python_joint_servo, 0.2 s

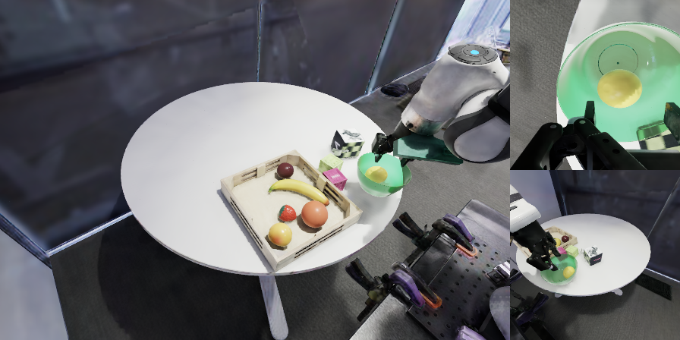R joints 6 9 -29 -158 -35 178 63, 405 -151 117, 16 -18 -97, 76 65 1, 68. Camera 217 496 613, 55 -44 -70, -61 -79 2
arm.servo_j([0.107, 0.155, -0.515, -2.753, -0.603, 3.101, 1.100])
arm.gripper.move(0.068)

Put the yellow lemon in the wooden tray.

arm.servo_j([0.057, 0.356, -0.458, -2.669, -0.562, 3.218, 1.101])
